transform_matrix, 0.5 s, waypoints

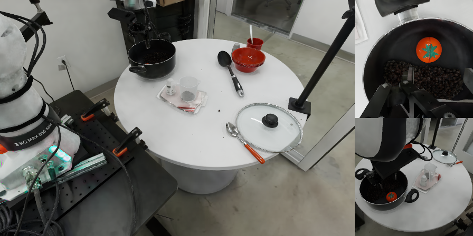R 535 258 156, 0 0 -100, -11 99 0, 70. Camera 49 -466 604, 45 48 -76, 69 -72 -4
matrix: -0.994 -0.111 -0.004 0.535 -0.111 0.994 0.000 0.258 0.004 0.001 -1.000 0.156; gripper: 0.070

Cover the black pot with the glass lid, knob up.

matrix: -0.994 -0.111 -0.002 0.636 -0.111 0.994 0.001 0.086 0.002 0.001 -1.000 0.138
